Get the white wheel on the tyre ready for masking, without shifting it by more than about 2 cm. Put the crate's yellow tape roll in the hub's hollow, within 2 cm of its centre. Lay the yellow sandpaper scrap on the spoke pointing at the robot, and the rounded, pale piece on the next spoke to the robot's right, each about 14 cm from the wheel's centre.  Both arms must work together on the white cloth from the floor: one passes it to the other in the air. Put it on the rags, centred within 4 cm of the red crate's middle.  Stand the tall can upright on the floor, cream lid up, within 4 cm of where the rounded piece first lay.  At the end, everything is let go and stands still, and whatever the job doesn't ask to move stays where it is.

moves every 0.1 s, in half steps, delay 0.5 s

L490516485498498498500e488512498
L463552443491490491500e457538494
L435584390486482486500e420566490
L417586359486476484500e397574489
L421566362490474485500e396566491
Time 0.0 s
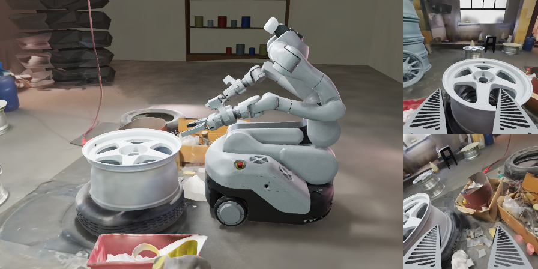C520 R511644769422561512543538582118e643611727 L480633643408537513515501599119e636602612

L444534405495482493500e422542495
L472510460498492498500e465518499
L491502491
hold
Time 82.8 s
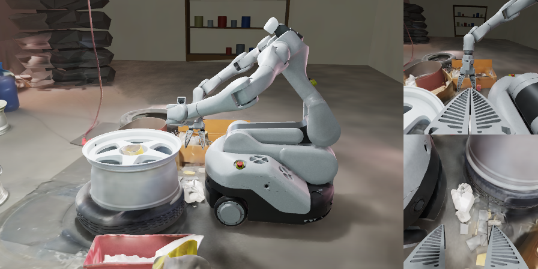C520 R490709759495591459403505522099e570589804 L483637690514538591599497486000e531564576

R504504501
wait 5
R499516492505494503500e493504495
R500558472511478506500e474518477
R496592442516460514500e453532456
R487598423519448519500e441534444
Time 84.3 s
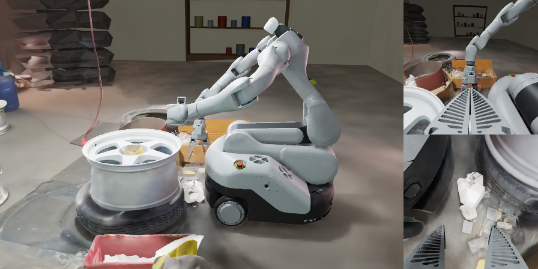C520 R494728753498595470400497497099e564595798 L483637690514538591599497486000e531564576

R494496501
R494498501
R492498501
R494498503
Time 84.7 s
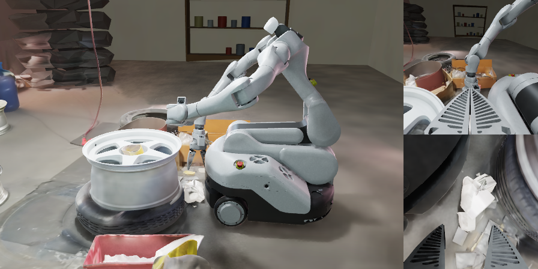C520 R491734745497596473402491480099e558598792 L483637690514538591599497486000e531564576

R496498501
hold
hold
hold
hold
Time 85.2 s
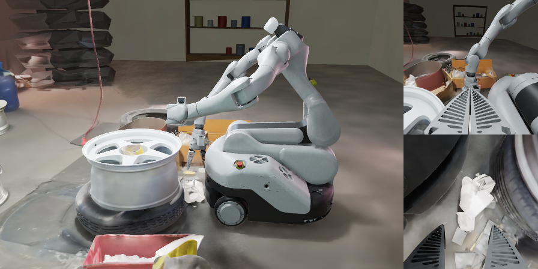C520 R491734745497596473402491480099e558598791 L483637690514538591599497486000e531564576

R500512500
R502524498500500502500
R507532495501498504500
R511534492
R511534492500500502500
R509532493501500504500
R511534494
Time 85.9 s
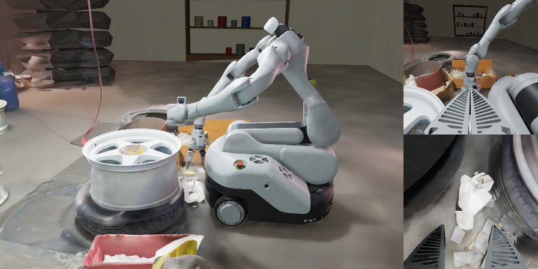C520 R489735746495596474402490481099e558599790 L483637690514538591599497486000e531564576

R512530498502500502500
R511528492
R509528493
R507528493
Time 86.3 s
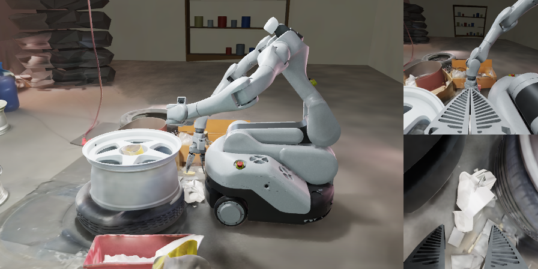C520 R489742745492596475403486481099e559602787 L483637690514538591599497486000e531564576

R507524491
R507522491500498502500
R505520491
R507520493
